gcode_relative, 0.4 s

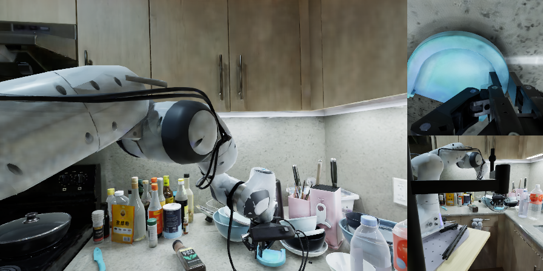R 759 -199 24, 23 10 -97, -47 88 -2, 16. Camera -2 -307 477, 92 39 0, 39 -92 -2

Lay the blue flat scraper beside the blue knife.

G91 G1 X-11.0 Y10.1 Z26.6 A0.0 B0.0 C0.0 S0.0
